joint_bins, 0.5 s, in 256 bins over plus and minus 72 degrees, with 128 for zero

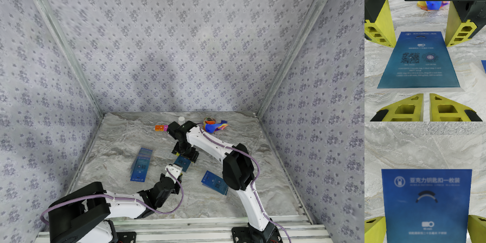R joints 41 130 117 -75 4 69, 343 -16 77, 6 -3 -100, -47 -88 0, 75. L joints -60 88 24 39 -25 -13, 256 23 79, 79 -46 -40, -50 -87 2, 2. Camera -76 25 811, 68 -3 -73, -3 -100 1

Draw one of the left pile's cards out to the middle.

124 86 66 159 126 54 177 163 84 133 63 146 129 179
